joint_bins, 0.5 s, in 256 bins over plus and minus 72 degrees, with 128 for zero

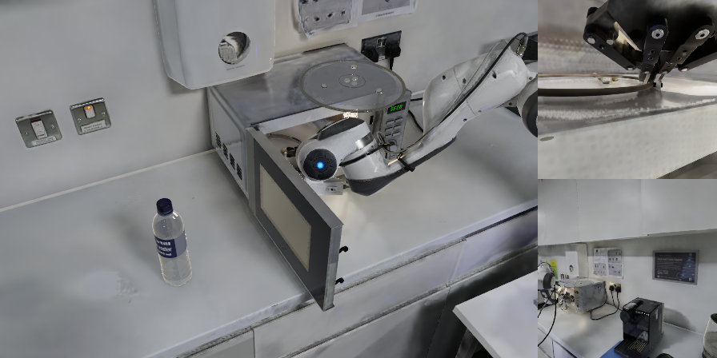R joints 41 42 11 -84 -79 117 118, 638 463 53, 79 -34 -51, -40 -92 0, 6. Camera -357 1013 877, 71 -31 -63, -40 -92 -1

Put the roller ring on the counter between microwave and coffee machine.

128 128 128 128 128 128 128 1
